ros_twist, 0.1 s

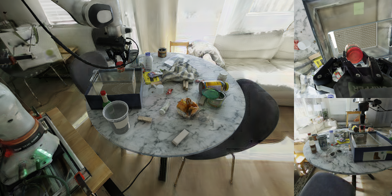R 533 46 195, -2 2 -100, -48 88 3, 45. Camera 125 -572 576, 52 52 -68, 67 -74 -6

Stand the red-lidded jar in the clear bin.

twist: {linear: {x: -0.011, y: 0.073, z: -0.063}, angular: {x: -0.01, y: 0.01, z: 0.39}}
gripper: {position: 0.006}
